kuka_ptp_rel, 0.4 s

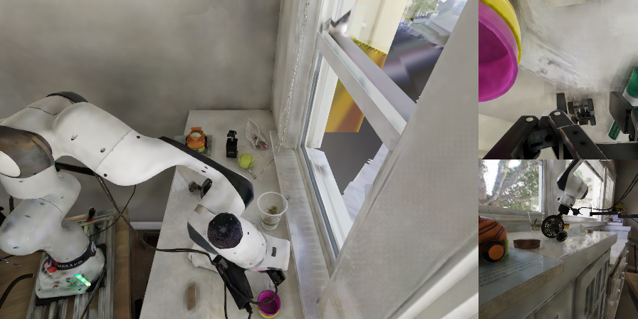R joints -24 13 -6 -118 38 146 -72, 588 -301 18, 43 9 -90, -22 98 0, 46. Camera 375 -617 753, 24 71 -66, 95 -32 0

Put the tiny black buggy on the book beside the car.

PTP_REL {A1 1.15, A2 0.62, A3 -0.07, A4 0.27, A5 -0.12, A6 1.78, A7 3.28}
GRIP(45.5)
